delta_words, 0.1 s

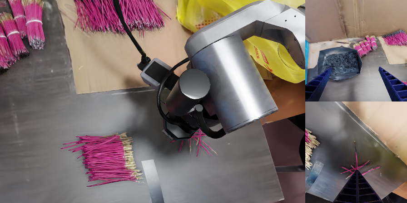R 163 664 109, -1 100 1, 64 0 77, 1. L -221 478 47, -12 56 82, 99 3 12, 103. Camera 715, 15 97 20, 99 -15 0

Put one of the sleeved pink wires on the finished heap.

R left 51 up 1 away 50 tipaway 1 cw 21 tipleft 2 close 1
